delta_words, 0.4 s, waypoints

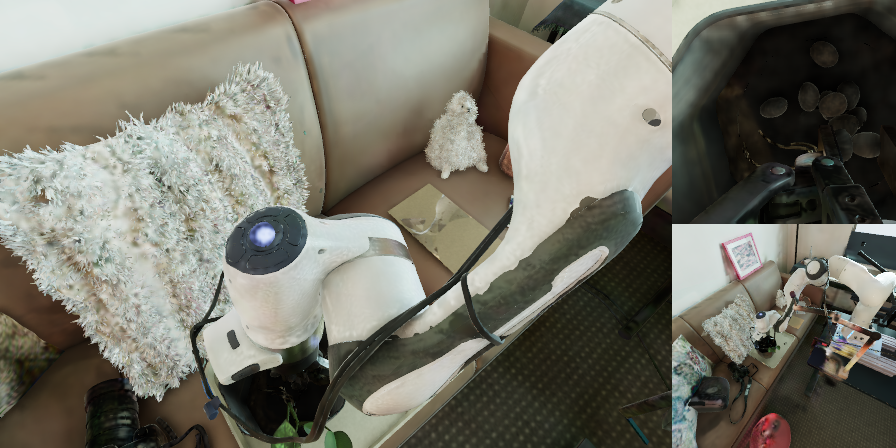R -49 593 178, 1 100 -2, 96 -1 -29, 27. Camera 697, 1 78 62, 100 -2 0

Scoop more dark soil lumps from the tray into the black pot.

R left 4 down 4 away 6 tipaway 1 ccw 2 close 27
